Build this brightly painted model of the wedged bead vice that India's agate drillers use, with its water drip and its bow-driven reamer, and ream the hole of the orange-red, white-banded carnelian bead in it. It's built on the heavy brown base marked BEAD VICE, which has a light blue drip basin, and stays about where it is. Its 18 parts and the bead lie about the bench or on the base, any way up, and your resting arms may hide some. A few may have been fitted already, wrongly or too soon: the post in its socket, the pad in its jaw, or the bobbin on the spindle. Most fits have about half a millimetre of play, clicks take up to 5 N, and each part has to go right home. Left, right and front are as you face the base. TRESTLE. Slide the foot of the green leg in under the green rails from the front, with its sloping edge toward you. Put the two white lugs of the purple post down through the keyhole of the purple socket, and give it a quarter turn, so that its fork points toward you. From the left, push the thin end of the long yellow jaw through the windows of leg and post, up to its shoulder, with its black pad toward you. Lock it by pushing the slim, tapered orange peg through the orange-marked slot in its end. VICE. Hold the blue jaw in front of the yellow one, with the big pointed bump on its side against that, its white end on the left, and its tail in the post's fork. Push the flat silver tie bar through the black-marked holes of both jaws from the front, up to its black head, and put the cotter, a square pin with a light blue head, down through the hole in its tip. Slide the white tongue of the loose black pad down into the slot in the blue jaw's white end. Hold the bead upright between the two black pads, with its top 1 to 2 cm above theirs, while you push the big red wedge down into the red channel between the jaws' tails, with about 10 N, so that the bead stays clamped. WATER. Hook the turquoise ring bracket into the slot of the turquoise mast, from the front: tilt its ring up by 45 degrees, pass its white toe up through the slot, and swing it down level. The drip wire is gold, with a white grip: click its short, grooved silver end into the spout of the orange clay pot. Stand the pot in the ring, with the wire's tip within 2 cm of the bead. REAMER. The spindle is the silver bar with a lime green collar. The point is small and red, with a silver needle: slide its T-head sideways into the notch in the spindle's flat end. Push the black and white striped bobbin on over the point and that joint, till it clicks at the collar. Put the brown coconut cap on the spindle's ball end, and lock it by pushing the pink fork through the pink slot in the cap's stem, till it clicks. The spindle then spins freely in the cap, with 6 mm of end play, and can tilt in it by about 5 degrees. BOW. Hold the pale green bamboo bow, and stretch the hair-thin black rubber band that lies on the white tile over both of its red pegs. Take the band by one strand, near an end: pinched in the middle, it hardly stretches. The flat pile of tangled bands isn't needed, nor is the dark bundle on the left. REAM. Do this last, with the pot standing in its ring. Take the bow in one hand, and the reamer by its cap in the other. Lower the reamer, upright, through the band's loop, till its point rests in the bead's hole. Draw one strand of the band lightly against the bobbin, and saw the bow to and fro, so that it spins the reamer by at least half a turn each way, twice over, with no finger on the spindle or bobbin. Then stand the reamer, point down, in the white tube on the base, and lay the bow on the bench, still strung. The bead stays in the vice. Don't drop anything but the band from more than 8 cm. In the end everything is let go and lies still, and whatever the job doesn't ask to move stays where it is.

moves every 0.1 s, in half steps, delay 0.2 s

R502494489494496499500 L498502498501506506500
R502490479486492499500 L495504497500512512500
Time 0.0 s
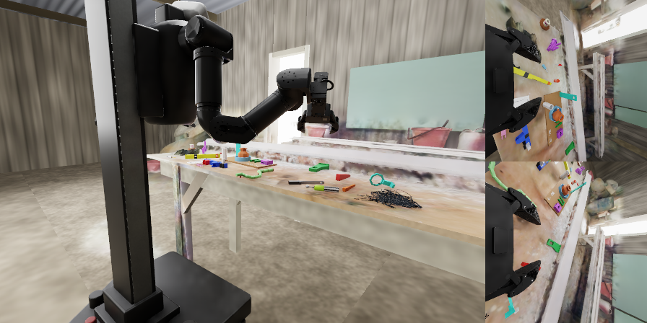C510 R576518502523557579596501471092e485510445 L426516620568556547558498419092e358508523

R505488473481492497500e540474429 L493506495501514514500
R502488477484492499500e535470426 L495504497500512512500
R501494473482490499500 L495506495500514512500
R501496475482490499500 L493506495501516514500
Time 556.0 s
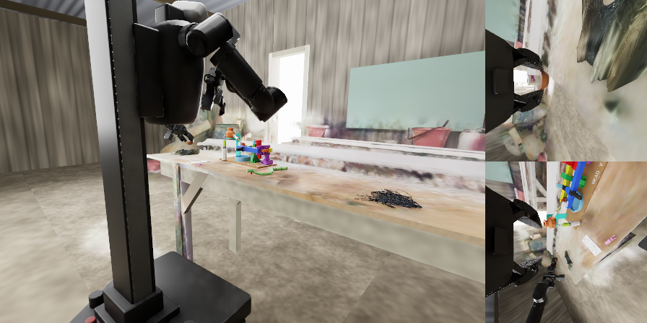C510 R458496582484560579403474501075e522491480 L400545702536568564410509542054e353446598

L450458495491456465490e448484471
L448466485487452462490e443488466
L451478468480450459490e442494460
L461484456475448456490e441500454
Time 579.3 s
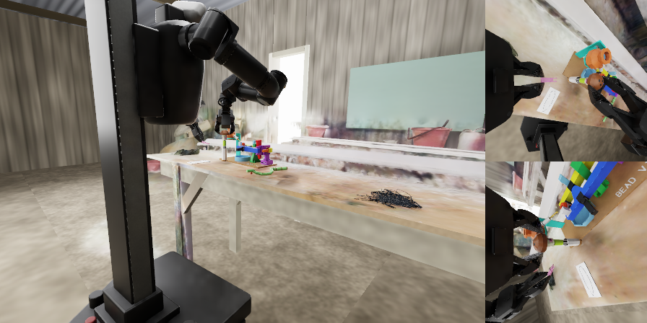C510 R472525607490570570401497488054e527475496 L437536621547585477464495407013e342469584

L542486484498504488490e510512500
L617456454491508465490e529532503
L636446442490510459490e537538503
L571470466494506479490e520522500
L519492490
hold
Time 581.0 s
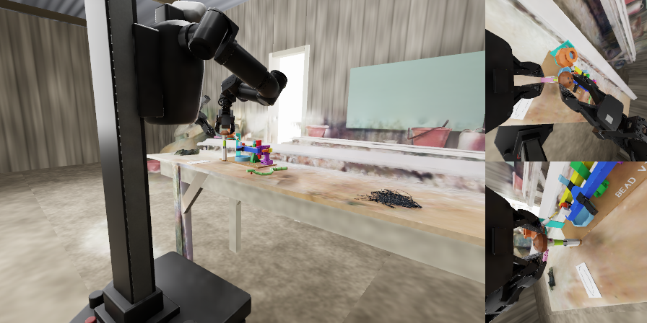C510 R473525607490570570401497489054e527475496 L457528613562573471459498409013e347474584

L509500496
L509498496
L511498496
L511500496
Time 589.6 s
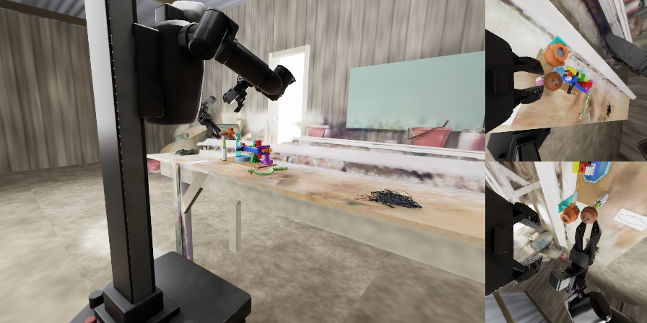C510 R480482623461545581431428506069e531470494 L467529609562572470458499409030e354478585

R522462508504504511500e504496499
R505490503
R500494502
R498494500
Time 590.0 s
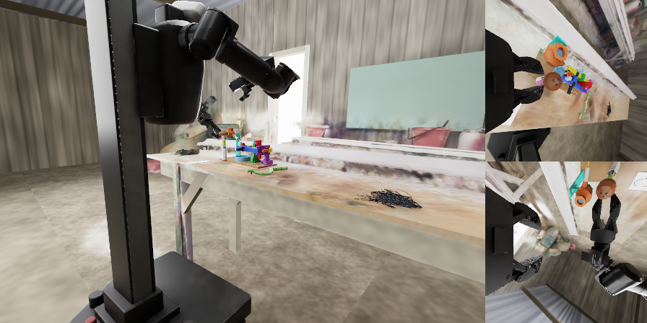C510 R488467627460533585447416507069e533469494 L467529609562572470458499409030e354478585

R498494500
R498494500
R498496500
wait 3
R500496500500500502500e500500498
R498490498501500508500e501500496
R497482494501500516500e505500493
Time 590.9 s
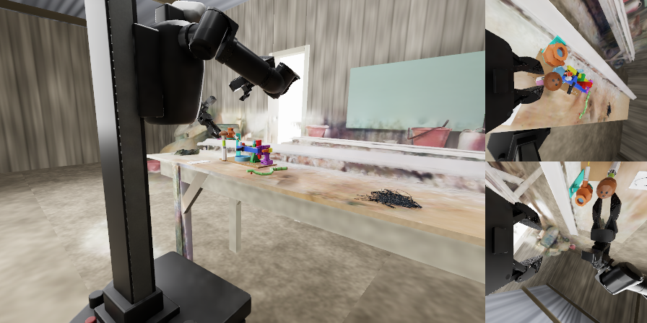C510 R488466627459532585447415507069e533469494 L467529609562572470458499409030e354478585

R498476490500498522500e508500488
R500470488501498528500e508500486
R506460489502500534500e511500482
R512454488501500540500e512498479
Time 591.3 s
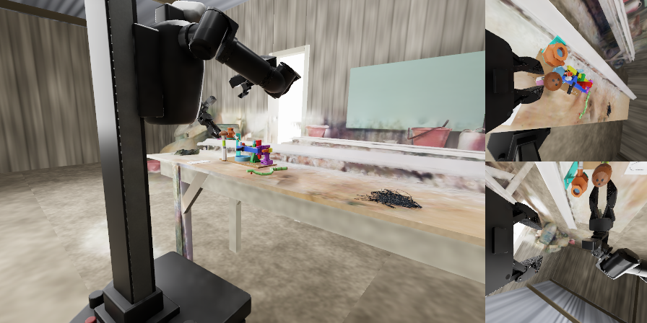C510 R487460626454525585459409505069e534468492 L467529609562572470458499409030e354478585

R520448486502500544500e512496477
R532444488501502547500e514496475
R544442488499504551500e513496473
R557442491500508555500e513496471
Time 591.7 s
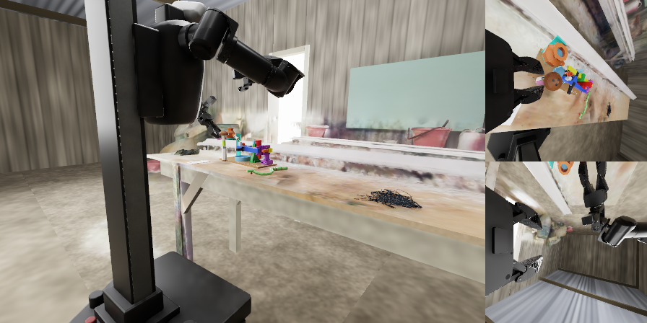C510 R490448624449507586490401502069e536468488 L467529609562572470458499409030e354478585

R572448493500510555500e515496469
R584456492498512555500e513496469
R597464494497514558500e513496469
R605474495496514556500e513494469
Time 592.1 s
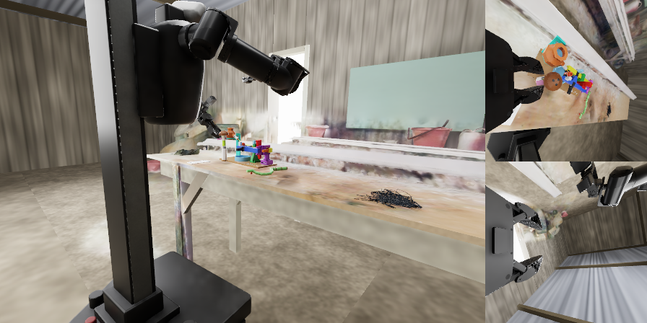C510 R503434622455486588531405500069e539467483 L467529609562572470458499409030e354478585

R611488495494516554500e513494469
R617500494492520554500e512494467
R613512493491520550500e510494468
R606524490490518547500e509494470
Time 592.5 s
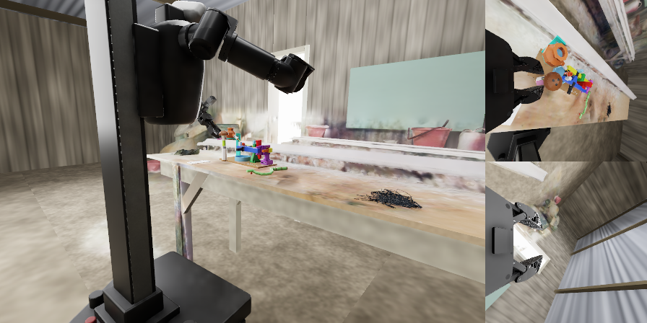C510 R525427621475473593568427497069e541465477 L467529609562572470458499409030e354478585

R602534489490518545500e509494472
R593540487489518541500e507494474
R581544487489516537500e506494477
R569544487490514532500e504494479
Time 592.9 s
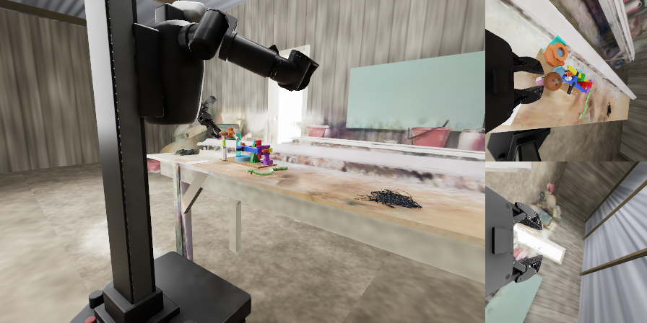C510 R548431619498474596588454489069e543464471 L467529609562572470458499409030e354478585

R557542487491512526500e505496483
R543538488492510520500e503496485
R531530490493506516500e502498489
R517520495496504509500e501498494
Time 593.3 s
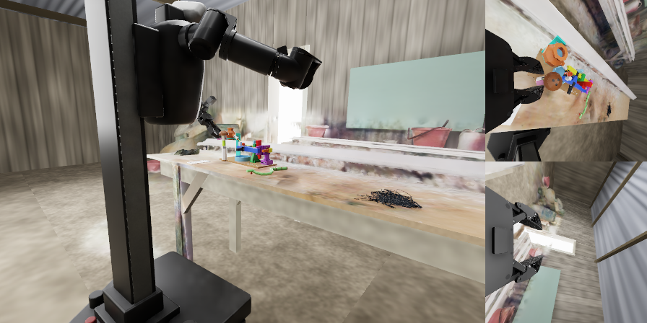C510 R561438616513481597595474483069e544463467 L467529609562572470458499409030e354478585

R507508497e501500496
R502506500
R502504500
R502506500
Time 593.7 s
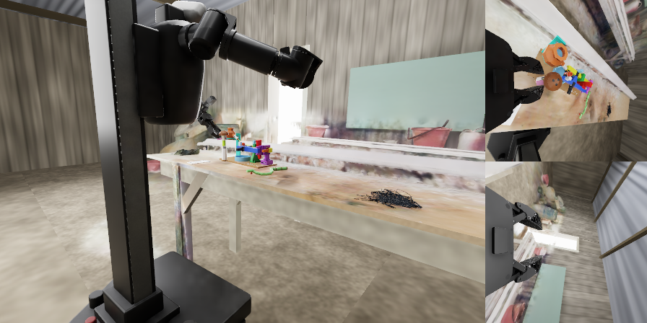C510 R564441615516484597596479481069e544462466 L467529609562572470458499409030e354478585

R500504500
R500504500
R502504500
R500504500
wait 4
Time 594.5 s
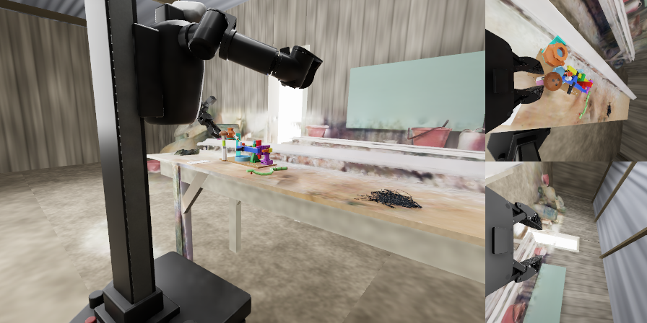C510 R565441615516484597596479481069e544462466 L467529609562572470458499409030e354478585

R504506499498500502500e502498498
R514520497495502507500e501498496
R527538493492506514500e501500494
R539560489488510521500e500500490
R546586485483514528500e502500487
R549604479480516532500e501500486
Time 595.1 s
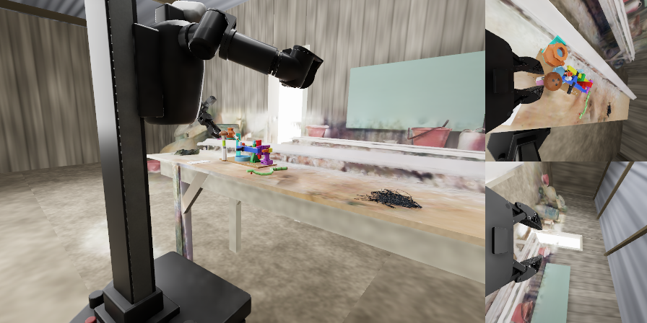C510 R568447614520490597597485479069e545462465 L467529609562572470458499409030e354478585

R547622469476518535500e501500482
R545640457473520540500e500500480
R537654446469520542500e500500478
R528662432465520543500e500500478
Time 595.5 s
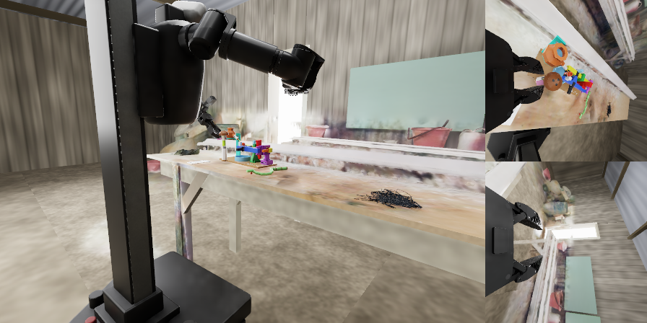C510 R578470609532512594594506468069e545462462 L467529609562572470458499409030e354478585

R514666420461520544500e500500476
R499666409460520546500e500498476
R481658400462520546500e500498476
R467648390459518544500e499498474
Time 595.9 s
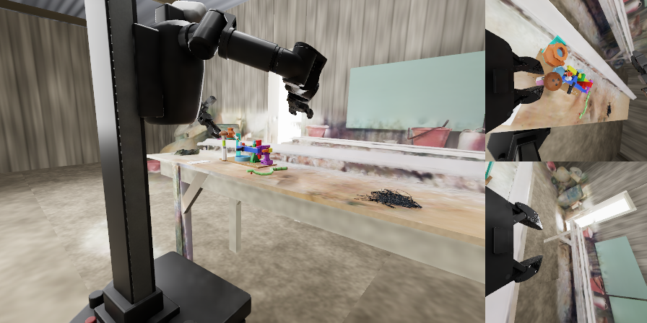C510 R582504594535547581583525450069e545462457 L467529609562572470458499409030e354478585

R450638383459514544500e499498474
R442616385463514542500e499496474
R436600386463512540500e500496476
R427580392467508539500e498496480
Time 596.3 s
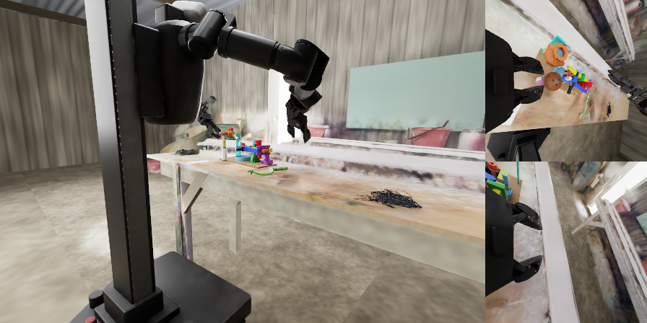C510 R573534571523577559566533432069e545462452 L467529609562572470458499409030e354478585

R431560401470508536500e498496480
R434548409474506533500e499498482
R439534422477504529500e499498484
R449522434480504524500e499498486
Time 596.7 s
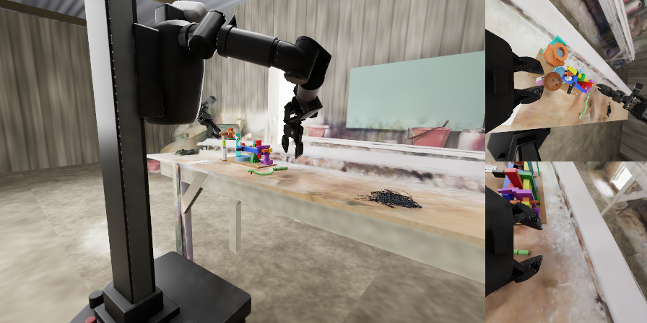C510 R558549549501593538552532421069e544461447 L467529609562572470458499409030e354478585

R458512451485502519500e498498490
R471508463490502514500e499498492
R484504479496502509500e499498494
R494502491e500498498
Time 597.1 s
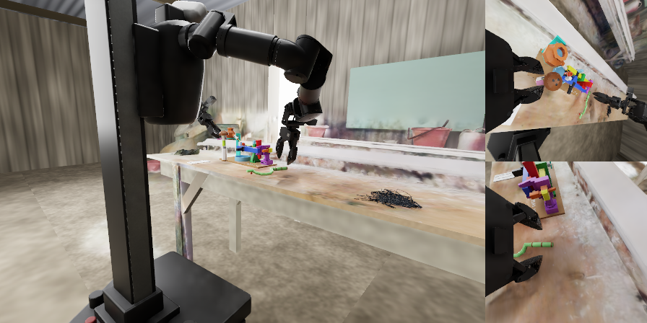C510 R547553537486596526545529416069e544460445 L467529609562572470458499409030e354478585

hold
hold
hold
hold
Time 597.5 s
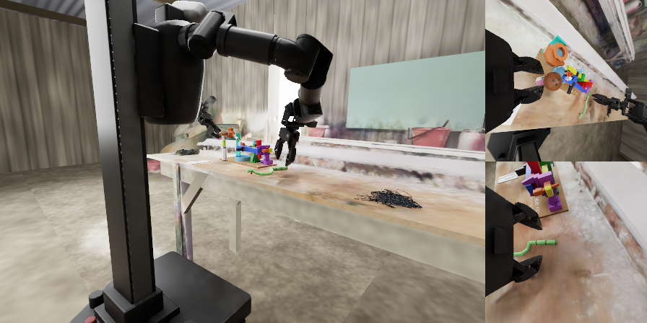C510 R546554535484596524544529415069e544460444 L467529609562572470458499409030e354478585

R501504504500500500469
R499512504500500500469
R495514505500500500476
R496514503500500500491
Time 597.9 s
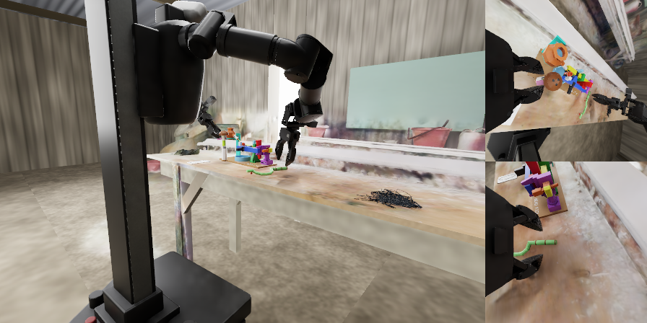C510 R546555535484596525544529415055e544460444 L467529609562572470458499409030e354478585

R496512503
R496512501
R494510501
R496510501
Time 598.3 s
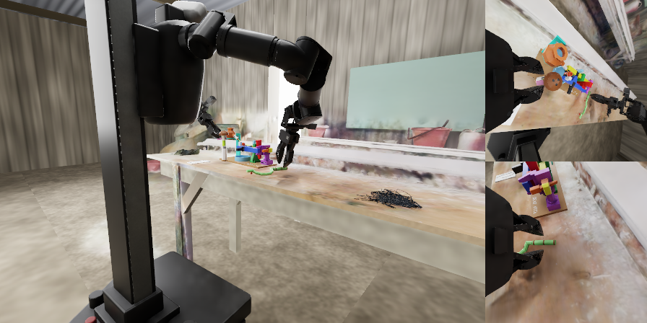C510 R546557536484596525544529415039e544461445 L467529609562572470458499409030e354478585

R496510503
R496510503
R496510503
R496512503
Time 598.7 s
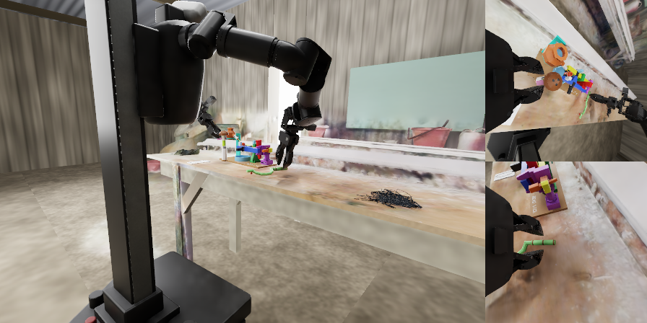C510 R545558536484596525544529415039e544462446 L467529609562572470458499409030e354478585

R496512503
R496510501
R496510501
R496510503
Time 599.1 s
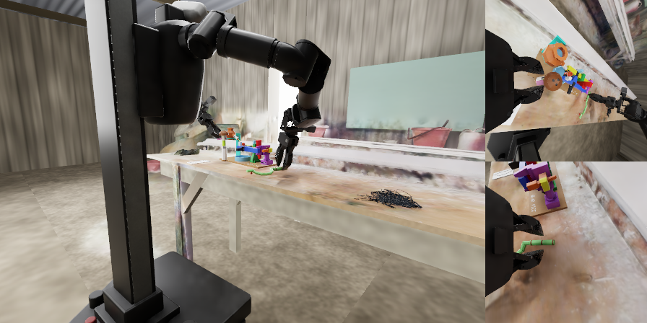C510 R545560536484596525544529415039e544463447 L467529609562572470458499409030e354478585

R496508503
R498504500
hold
hold
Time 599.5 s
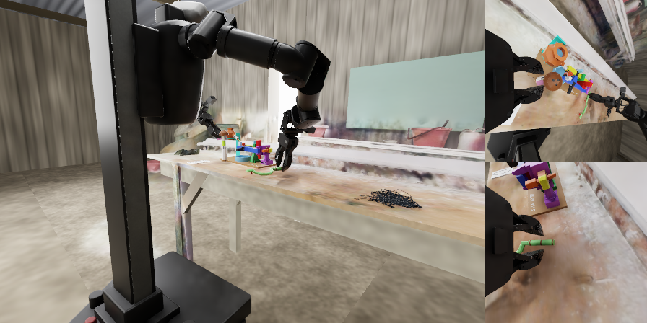C510 R545561537484596525544529415039e543464447 L467529609562572470458499409030e354478585

R498502500500500500467
R498502500500500500467
R498502500500500500476
R498500500500500500492
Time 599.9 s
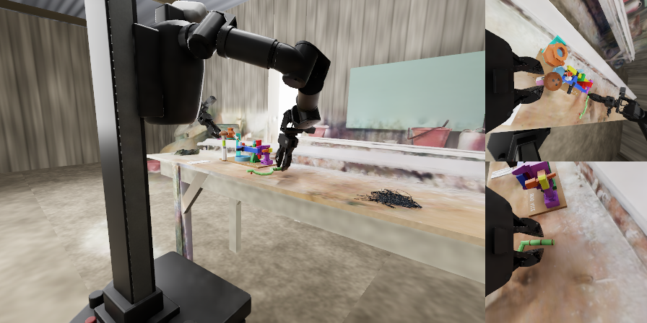C510 R545561537484596525544529415023e543464447 L467529609562572470458499409030e354478585

R498500500500500500492
R500500500500500500492
R500500500
hold
R500488500
R500476500
R504468501
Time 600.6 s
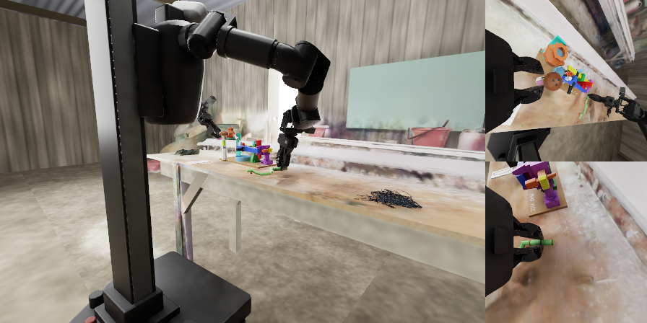C510 R544561537484596525544529415015e543463447 L467529609562572470458499409030e354478585

R505466503
R503466504
R503466504
R505476505
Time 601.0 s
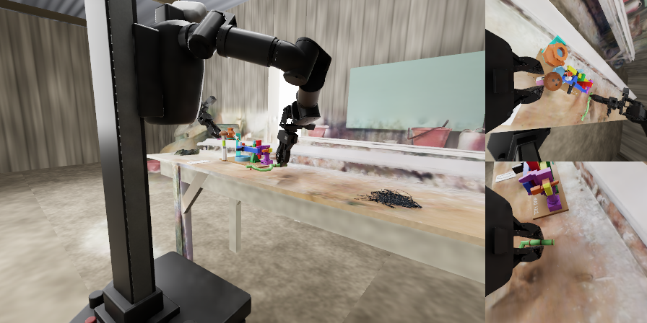C510 R544556536483596524544529415015e544462446 L467529609562572470458499409030e354478585

R505490503
R502496502
R502496502
R502496502
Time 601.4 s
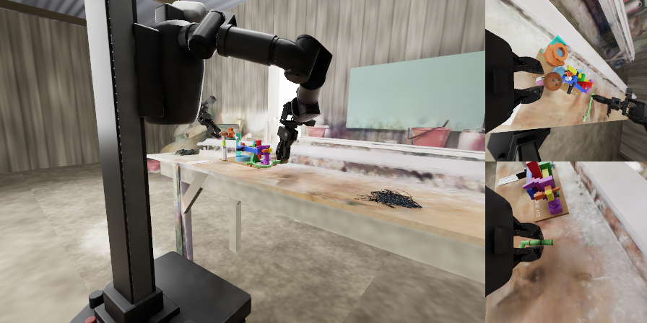C510 R544553537484596525544529415015e544460445 L467529609562572470458499409030e354478585

R504496501
R502496502
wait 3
R496496503504500499490 L492492501
R491494504508502499490 L484482503
R486494501510504498490 L479478506
R483496497508502499490 L479478506502500502500
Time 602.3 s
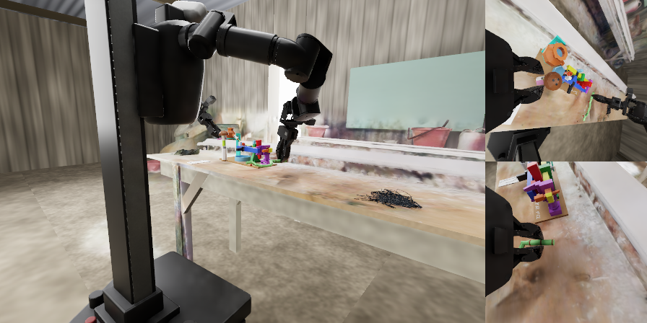C510 R544552537484595527543531415015e544460444 L466528609563572470458499409030e353478585

R484494499508502499490 L479478506
R484494501510504498490 L479476506
R484494499510502498490 L477478506502498500500
R485498497 L485486505
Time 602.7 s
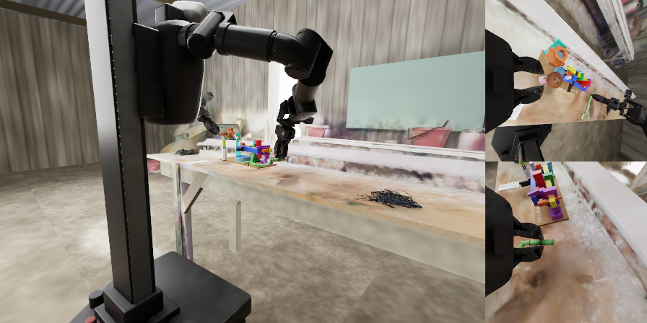C510 R542550538487593534541536417015e543458439 L462524610562573471458499409030e350474586

R488498500506502499490 L492494491505500503500
R488496502508504499490 L498498476507500505500
R486496499508502499490 L500498469509500502500
R486494499510502498490 L500500469509500502500
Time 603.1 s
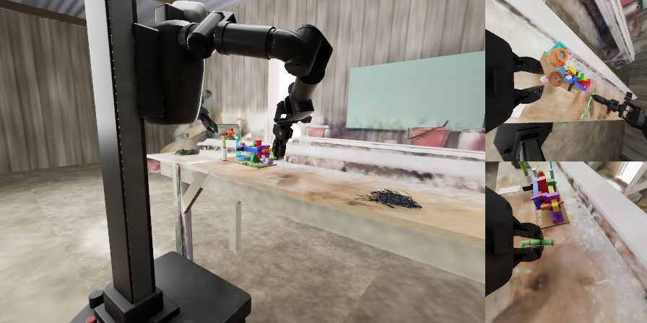C510 R540549538489591539540540418015e543456435 L460521609562574473459501409030e347472585

R486494499508502499490 L498498470509500504500
R484496499508502499490 L498498470509502504500
R484494501510502498490 L498498470509502502500
R483498497506502499490 L499500474507500503500
